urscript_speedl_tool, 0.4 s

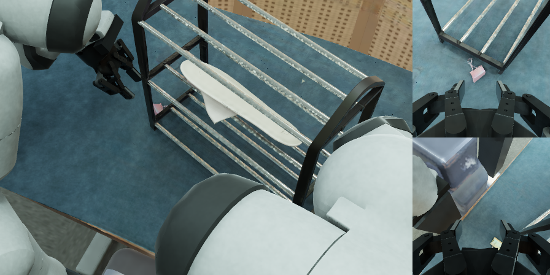R 195 863 328, -55 84 -6, -21 -7 98, 56. L -175 922 778, 56 82 -14, -24 0 -97, 47. Camera 1013, 0 83 56, 100 0 0

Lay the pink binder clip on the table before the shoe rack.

speedl(in_tool([-0.089, 0.034, 0.061, -0.28, -0.03, 0.58]), a=5) # right
rq_move(89) # right
speedl(in_tool([-0.001, -0.002, 0.024, -0.02, 0.01, 0.04]), a=5) # left
rq_move(116) # left
